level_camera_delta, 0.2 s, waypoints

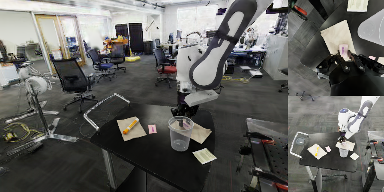R 169 412 580, 2 100 -1, -92 1 -39, 33. Camera 443, -2 42 91, 100 5 0

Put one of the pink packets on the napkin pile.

R518509487501507502467
